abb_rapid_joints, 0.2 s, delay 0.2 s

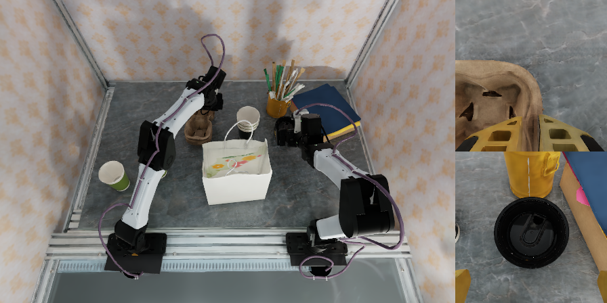R joints 7 81 42 -1 0 0, 388 -254 114, 75 9 -66, 13 -99 1, 93. L joints -24 141 133 -54 -11 -20, 534 56 94, 49 -3 -87, -7 -100 0, 7. Camera -176 -15 970, 49 1 -87, 0 -100 -1
T_ROB_R: MoveAbsJ [7.4,80.9,41.6,-1.5,0.4,0.1], vmax, fine, tool0;
T_ROB_R: g_MoveTo 92.6;
T_ROB_L: MoveAbsJ [-24.3,141.4,133.0,-54.2,-11.2,-19.7], vmax, fine, tool0;
T_ROB_L: g_MoveTo 6.7;

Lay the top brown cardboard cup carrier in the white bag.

T_ROB_R: g_MoveTo 92.7;
T_ROB_L: MoveAbsJ [-24.3,141.0,131.8,-53.6,-11.1,-19.7], vmax, fine, tool0;
T_ROB_L: g_MoveTo 34.0;
